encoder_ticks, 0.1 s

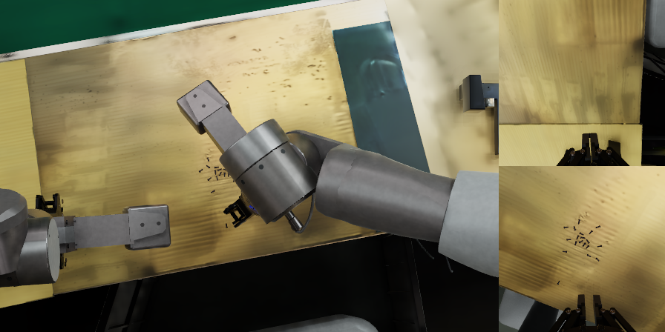R joints 70 19 -98 -76 137 49 -56, 409 -36 41, 0 6 -100, 40 -91 -6, 10. L joints -104 34 140 -99 -44 38 -27, 421 216 69, 14 6 -99, -99 10 -13, 1. Camera 298 -6 968, 17 -3 -98, -19 -98 0
2844,2265,928,1187,3606,2607,1415,10,868,2434,3646,918,1549,2483,1736,1

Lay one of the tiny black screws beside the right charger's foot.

2808,2167,926,1239,3650,2544,1325,9,849,2490,3679,893,1659,2420,1703,0
